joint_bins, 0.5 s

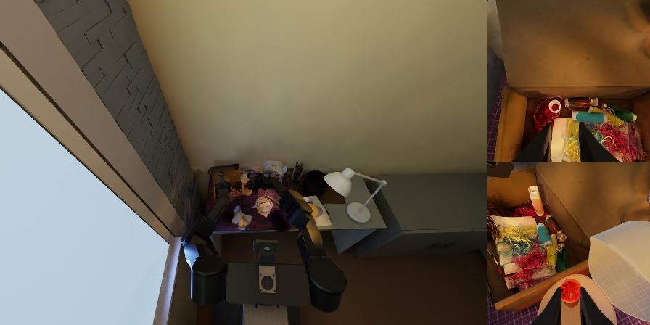R joints -63 0 64 -25 -40 47 14, 612 84 84, 25 78 -58, 95 -31 -1, 15. L joints 38 -24 -38 85 28 42 -66, 582 236 121, 66 11 -75, 18 -98 0, 23. Camera -95 61 1216, 63 3 -78, 3 -100 -2

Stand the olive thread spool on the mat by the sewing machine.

130 145 115 84 106 115 170 31 130 133 118 130 135 102 128 85
